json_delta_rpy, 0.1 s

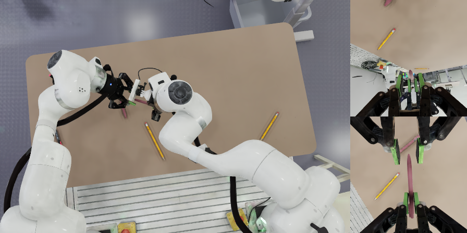R 516 38 202, 11 23 -97, 90 -43 0, 9. L 552 118 212, -27 -58 -77, 91 -42 0, 30. Camera 253 5 1494, 16 -2 -99, -14 -99 0

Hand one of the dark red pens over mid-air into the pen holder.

{"right": {"grip": 0.00}, "left": {"position": {"x": -1.2, "y": -2.2, "z": -3.2}}}
